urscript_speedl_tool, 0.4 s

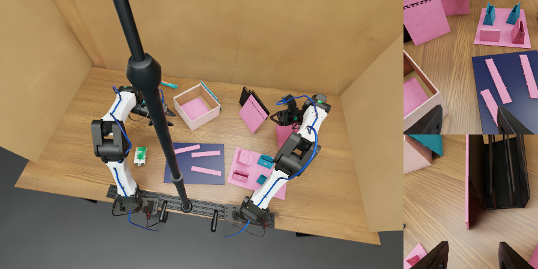R 365 828 532, -48 74 47, 86 29 42, 44. L -126 801 494, 89 45 -10, -14 4 -99, 45. Camera 1003, 1 89 46, 100 -1 0

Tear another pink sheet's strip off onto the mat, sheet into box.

speedl(in_tool([0.002, -0.002, -0.001, 0.00, -0.01, 0.01]), a=5) # right
rq_move(136) # right
speedl(in_tool([0.000, 0.000, 0.000, 0.00, 0.00, 0.00]), a=5) # left
rq_move(134) # left
